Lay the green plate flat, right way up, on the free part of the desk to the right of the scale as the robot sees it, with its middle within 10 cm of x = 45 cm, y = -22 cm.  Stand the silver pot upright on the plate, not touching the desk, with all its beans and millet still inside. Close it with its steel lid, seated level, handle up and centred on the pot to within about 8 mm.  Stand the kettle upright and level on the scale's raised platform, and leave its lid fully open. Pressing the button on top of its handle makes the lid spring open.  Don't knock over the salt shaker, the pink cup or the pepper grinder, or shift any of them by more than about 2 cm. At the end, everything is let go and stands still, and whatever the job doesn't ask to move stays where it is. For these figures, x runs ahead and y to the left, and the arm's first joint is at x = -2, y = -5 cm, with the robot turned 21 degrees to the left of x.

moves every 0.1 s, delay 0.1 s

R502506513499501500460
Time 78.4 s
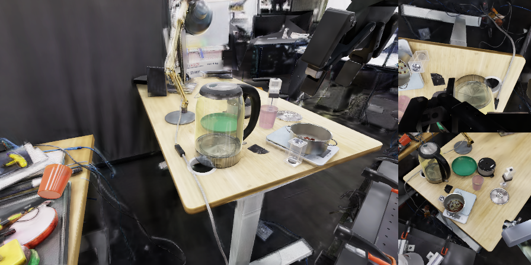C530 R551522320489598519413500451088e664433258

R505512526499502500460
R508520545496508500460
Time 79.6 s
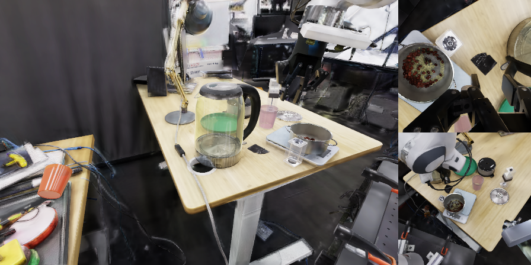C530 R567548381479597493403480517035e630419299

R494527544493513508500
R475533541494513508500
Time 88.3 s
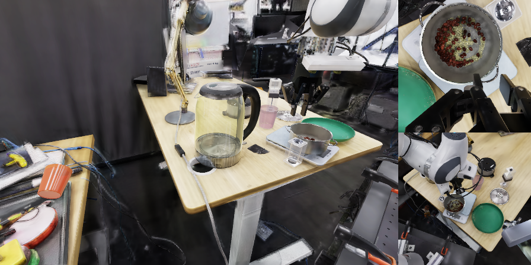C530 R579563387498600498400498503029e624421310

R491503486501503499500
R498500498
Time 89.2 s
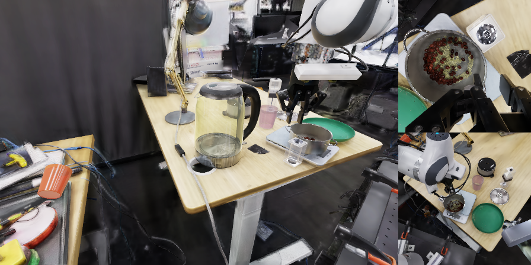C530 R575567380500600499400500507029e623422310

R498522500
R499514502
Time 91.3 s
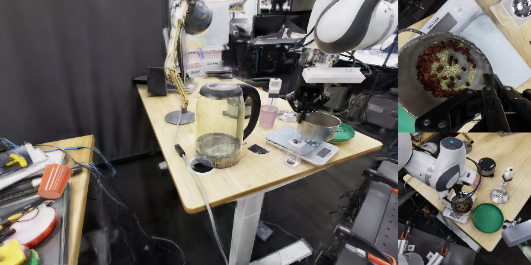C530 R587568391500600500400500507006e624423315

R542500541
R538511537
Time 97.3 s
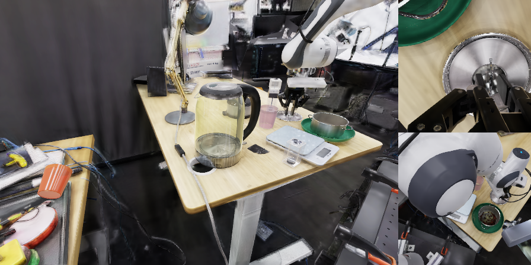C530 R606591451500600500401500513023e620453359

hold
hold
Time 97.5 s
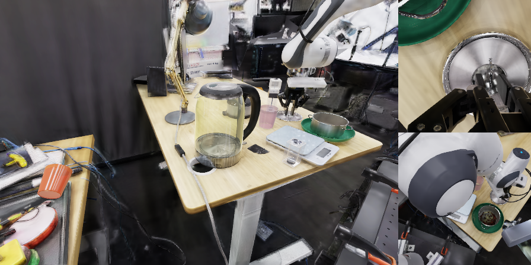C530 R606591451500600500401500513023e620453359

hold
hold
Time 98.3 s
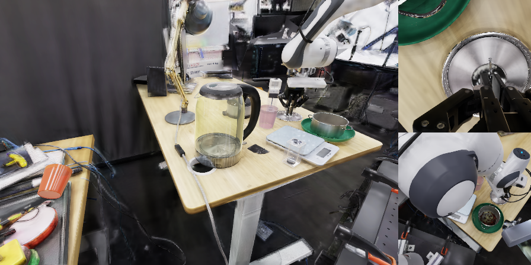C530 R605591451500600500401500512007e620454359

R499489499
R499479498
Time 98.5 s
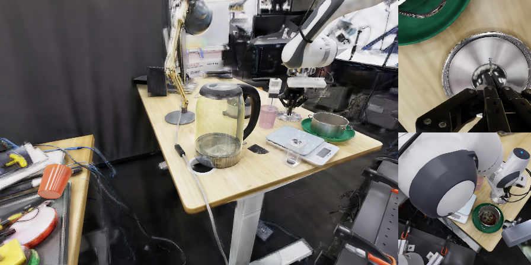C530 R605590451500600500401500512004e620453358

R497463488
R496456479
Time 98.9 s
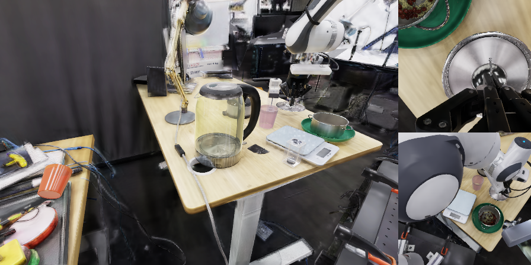C530 R603575446499600500401499512004e621443350

R510453458
R516461455500502499496
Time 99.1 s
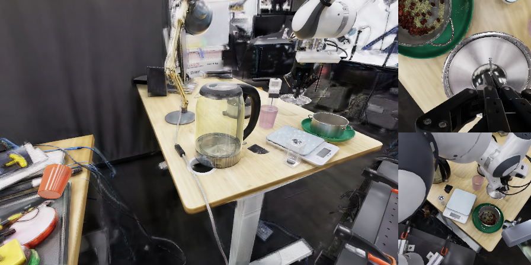C530 R604564439499600500401499513004e623435340

R525484457
R531498461
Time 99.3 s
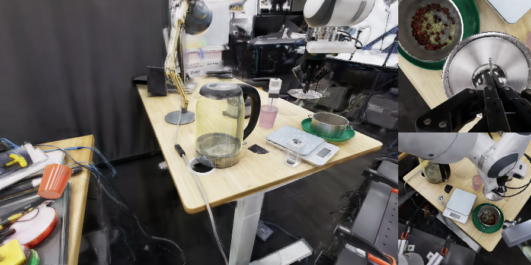C530 R608557429499600499401499514004e626429331

R539521469
R543533474501501500496
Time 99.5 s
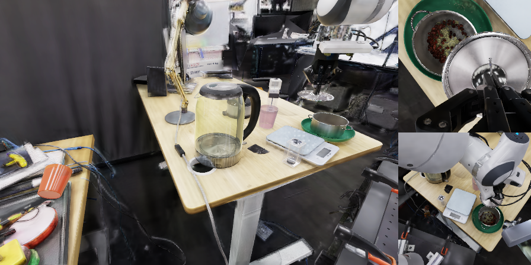C530 R617559420500600499401500514004e629426326

R535535483
R525530491
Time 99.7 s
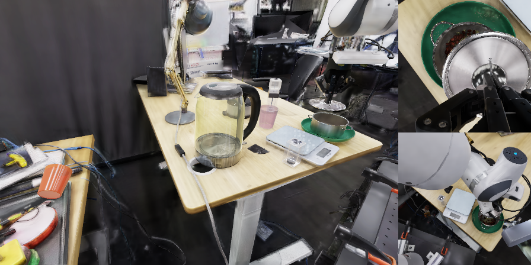C530 R624566416500600499401500515004e630426326

R510515498
R503504500
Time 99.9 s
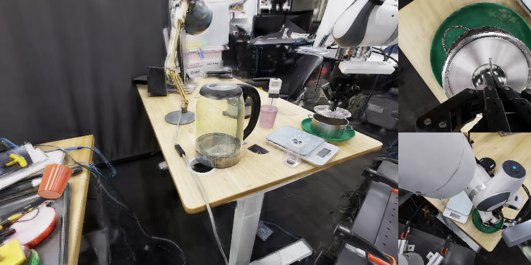C530 R628571415500600499401500515004e630427329

R498497500
R499498499
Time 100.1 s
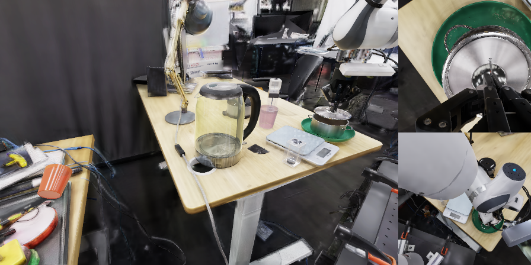C530 R629572415500600500401500515004e630427329

hold
hold
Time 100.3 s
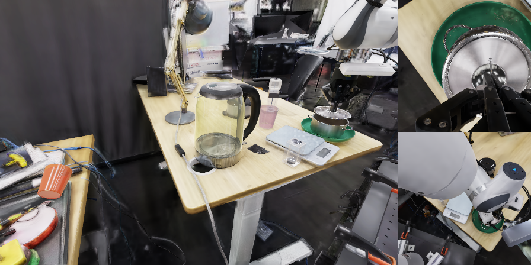C530 R628571415500600500401500515004e630427329

R500503499502500498496
R500507499504500496496
R499510498505500495496
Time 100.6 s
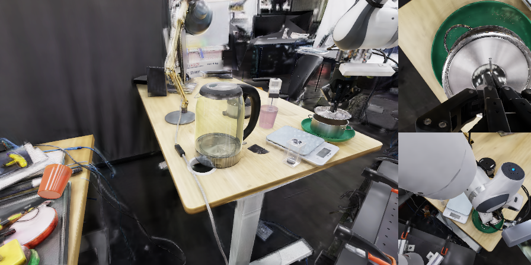C530 R628572415501600501401501515004e630427329

R500509498504500496496
R500506499
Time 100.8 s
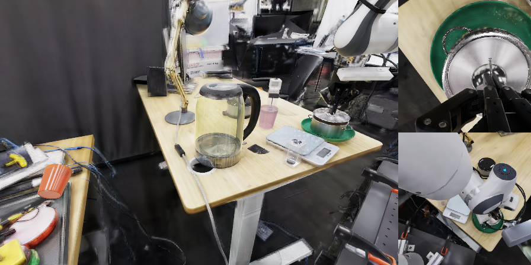C530 R628574414504600505401503515004e629427329

R498504498
R496503497499500501496
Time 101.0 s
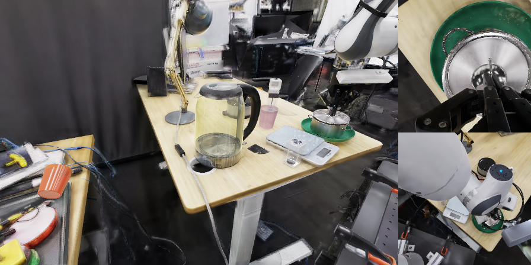C530 R628575414505600506401504515004e629427330

R496504497498500502496
R498505497496500504496
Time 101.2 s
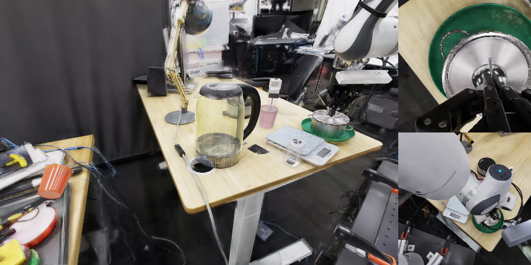C530 R627575413504600505401504515004e629427330

R498506499495500505496
R499504500497500503496
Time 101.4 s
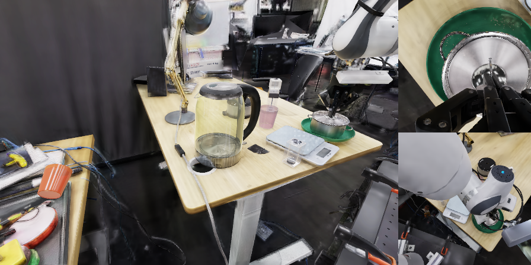C530 R627576413501600502401501516004e629428330

R499503500
R498502499
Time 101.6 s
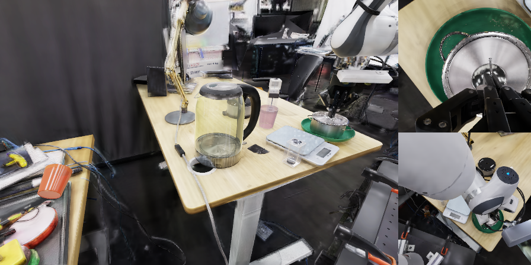C530 R627576413499600500401499516004e630428331

R499502499
R499502499
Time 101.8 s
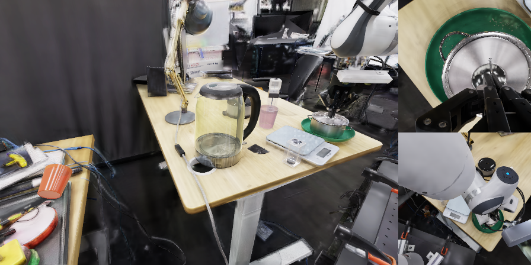C530 R627576413500600500401499516004e630428331

R499502499
R499502499
R499502499
R499501499500500500540
R499501499500500500540
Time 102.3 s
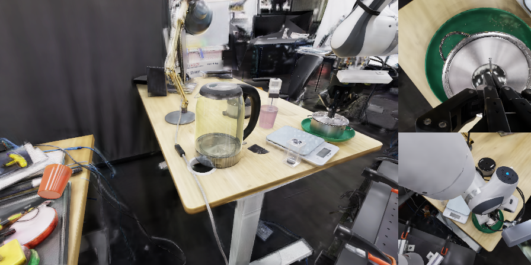C530 R627576413500600500401500516004e630428331

R498486499499500500540
R499470501500501500540
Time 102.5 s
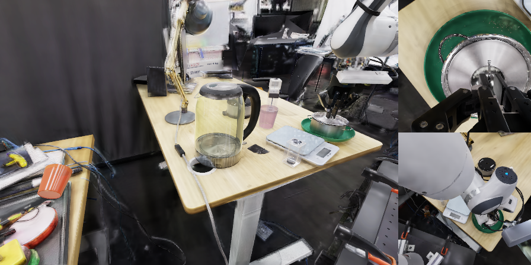C530 R626576412500600500401500516019e630428330

R487453497497506500540
R475449492495511500533
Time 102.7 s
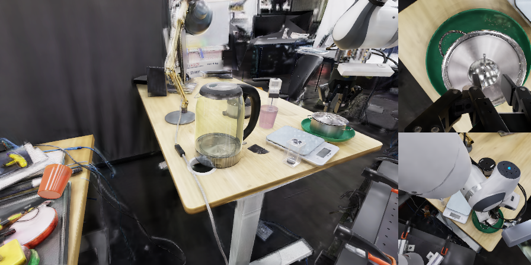C530 R625568413499600500402499518037e630426325

R459453492493516501524
R454458493493519502515
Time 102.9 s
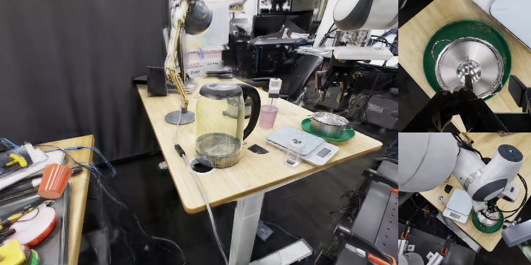C530 R618558411498600496404500528055e630423319

R449466489493520503506
R446468486493520504500
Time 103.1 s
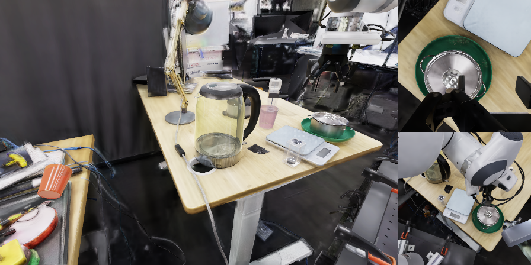C530 R607550409496600491410500543066e630422315

R444473482493520505500
R443476482493520505500
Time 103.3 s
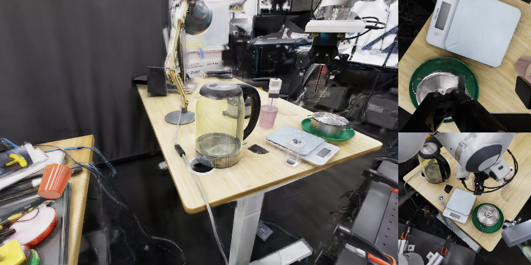C530 R595544406491599487417499556066e629421312

R442480482494520505500
R441481482495519505500
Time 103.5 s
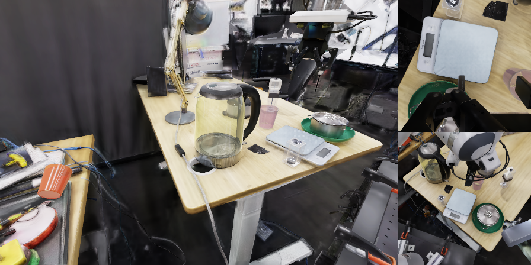C530 R579538401484597484430500571066e628421310

R441481481495519506500
R441482481495519507500
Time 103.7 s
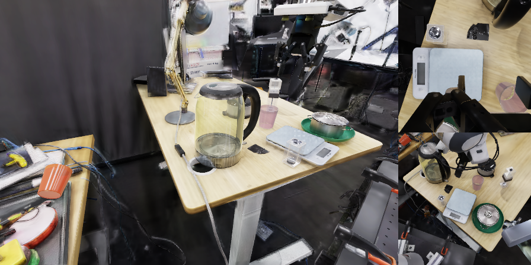C530 R570535398479596484438500579066e627421309

R441483482497518507500
R442484482497517506500
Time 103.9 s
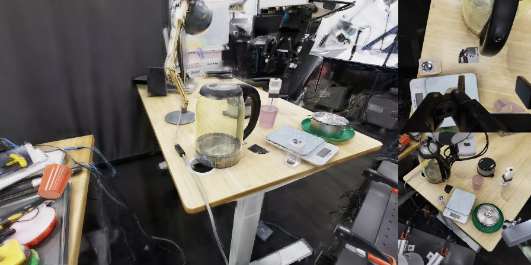C530 R557532394472595484450500587066e626421307

R451487484498510503500
R462489488499504502500
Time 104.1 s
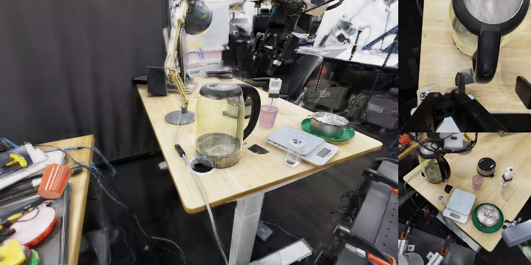C530 R545529390467593486460500592066e625421306

R482494496
R495498500
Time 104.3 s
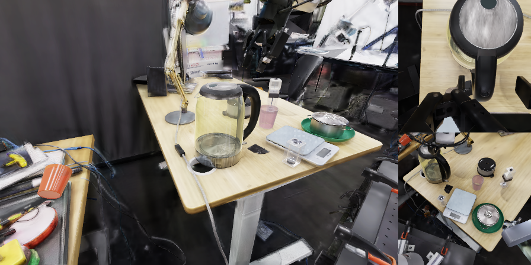C530 R538527388465593486462500593066e624421306

R502500502
hold
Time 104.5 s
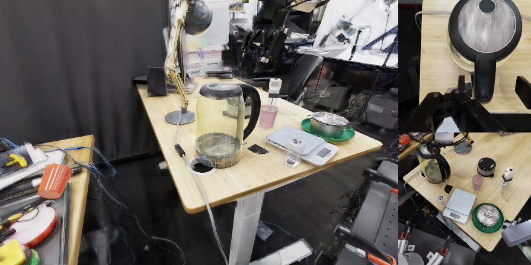C530 R538527388465593486463500593066e624421306

hold
hold
R497517500
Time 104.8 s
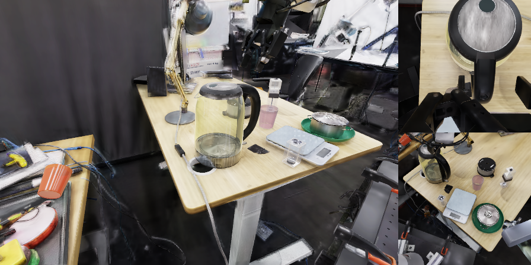C530 R538527388465593486463500593066e624421306

R495535500
R491546498
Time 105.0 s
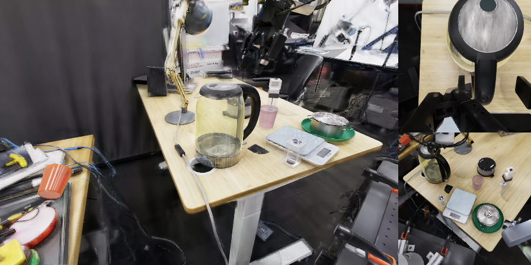C530 R537531387465593485462500593066e622421308

R488540496
R489524496
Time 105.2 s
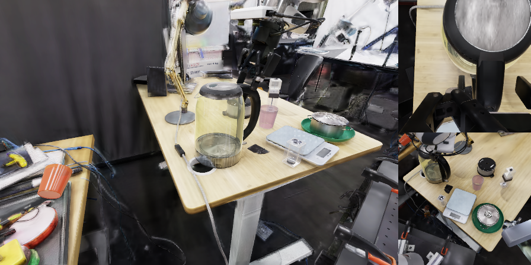C530 R535541387465593485462501593066e619423313

R493517498
R497507500
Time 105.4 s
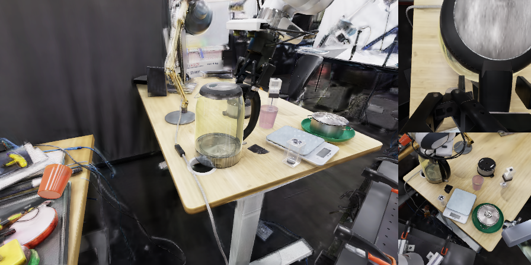C530 R533546386465593486462500593066e617424315

hold
hold
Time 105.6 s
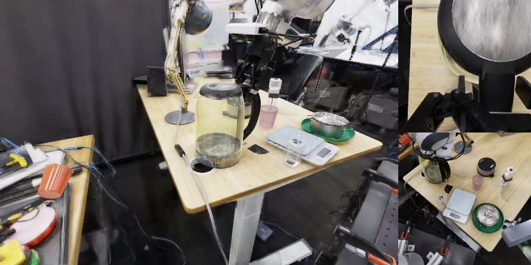C530 R532547386465593486462500593066e616424316

hold
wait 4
R500499500500501500460
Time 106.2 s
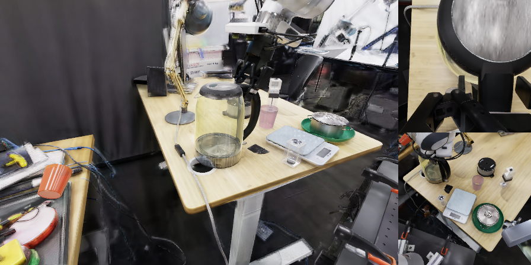C530 R532547386465593486462500593066e616424316

R500499500500501500460
R500499500501500500460
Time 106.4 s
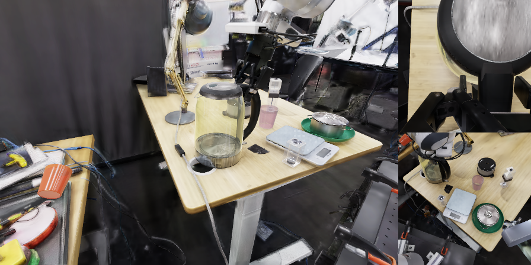C530 R532547386465593486463500593058e617424316

R500500500500500500460
R500500500500500499460
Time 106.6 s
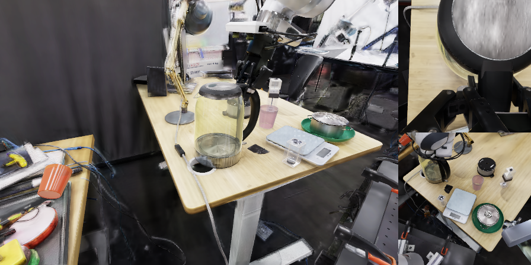C530 R533547386465593486463500593039e617424315

R500500500500500500465
R500491500500500500465
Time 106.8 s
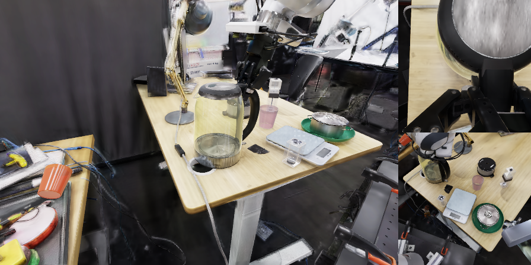C530 R533547386465593486463500593035e617424315

R501483500500500500465
R510469500500501500490
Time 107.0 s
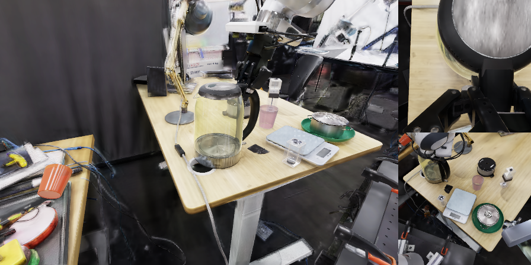C530 R533546386465593486463500593035e617424315

R518460502500503500490
R533461503500507501490
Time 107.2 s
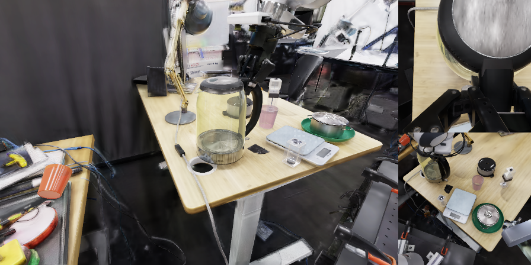C530 R535540386465593486464500593035e620422311

R541466504500511501490
R547471505501513501490
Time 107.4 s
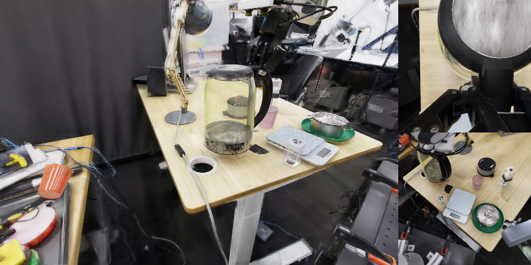C530 R542533386464593488470501595035e625420305

R547472504501513501490
R549476505501513501490
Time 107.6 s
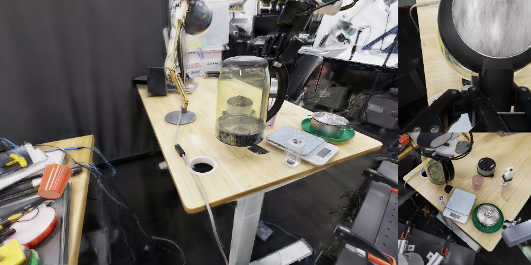C530 R553528387463593492479500598035e630419297

R551480506500514501490
R551484506500514501490
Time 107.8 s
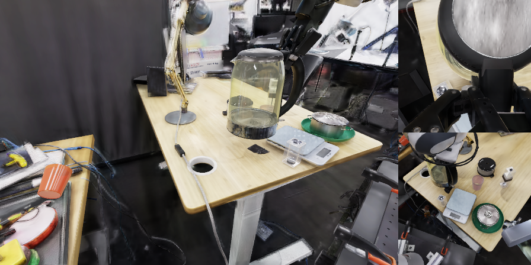C530 R563524388462592496490500599035e634419290

R551486506501513501490
R551490505501513501490
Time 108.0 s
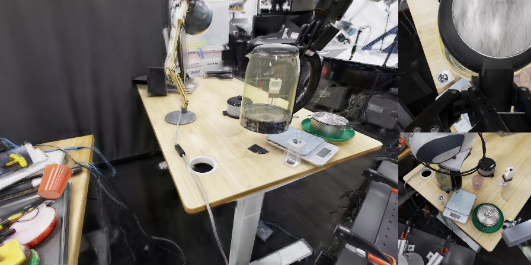C530 R575522390462592500500500600035e637420284

R553493505501514501490
R550501503501513500490
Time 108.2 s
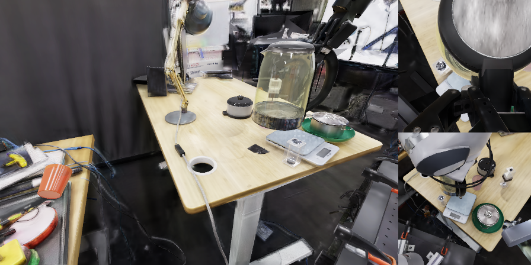C530 R586521391462592504510500599035e639420279

R546506502501512500490
R533514500501511501490
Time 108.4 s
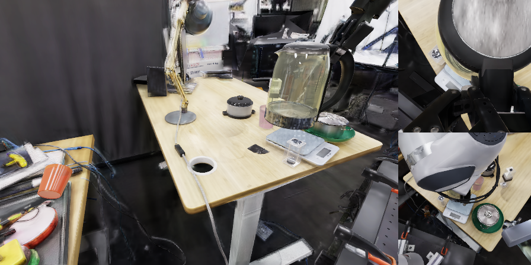C530 R597523391462592507520501598035e640421275

R523517499501509501490
R507522496502506501490
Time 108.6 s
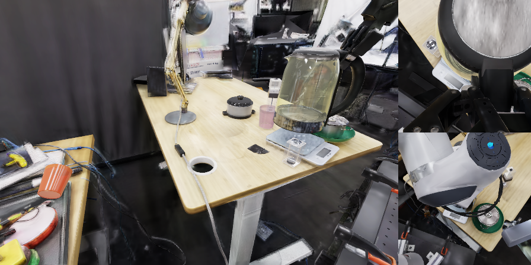C530 R604527390463592510527501596035e640422274

R498525495502504501490
R493521498502502501490
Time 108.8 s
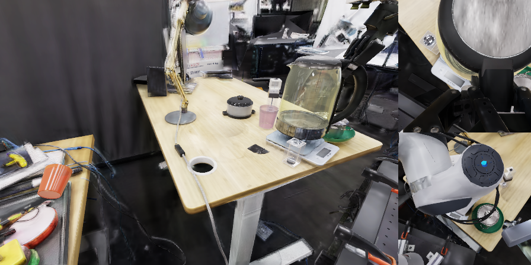C530 R605533388463592511531501595035e640421275

R493516501
R496507505
